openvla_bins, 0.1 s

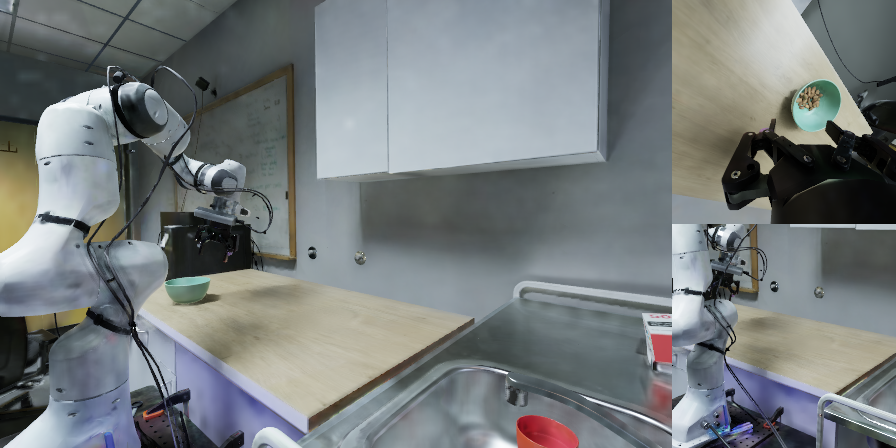R -436 122 1143, -25 97 6, -97 -26 3, 88. Camera 472, -1 -100 -4

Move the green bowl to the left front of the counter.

128 128 128 128 128 128 254
